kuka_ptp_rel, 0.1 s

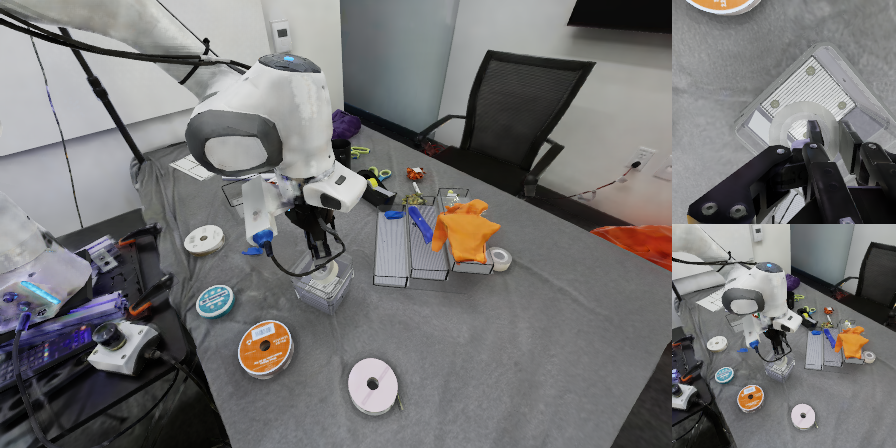R joints -54 25 18 -121 -12 145 -9, 468 -335 120, 0 1 -100, 34 94 1, 19. Camera 308 -656 537, 40 62 -68, 81 -58 -6

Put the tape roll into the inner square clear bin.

PTP_REL {A1 0.43, A2 0.89, A3 -0.45, A4 0.09, A5 -0.40, A6 0.78, A7 0.33}
GRIP(0.3)
